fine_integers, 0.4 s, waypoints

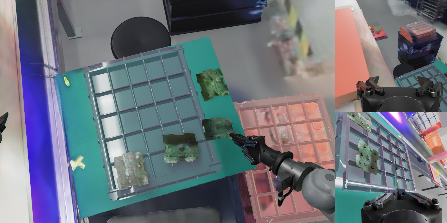R 422 -230 152, 66 58 -47, 59 -1 80, 4. L 414 333 532, 78 -22 -59, -27 -96 0, 89. Camera 124 -6 1216, 35 -3 -94, -10 -100 0
42199,-23007,15243,14889,20399,14726,371,41410,33324,53163,26736,-3732,13530,8940

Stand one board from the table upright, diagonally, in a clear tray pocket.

54949,-17689,16003,20483,17390,16255,0,41410,33324,53163,26736,-3732,13530,8940
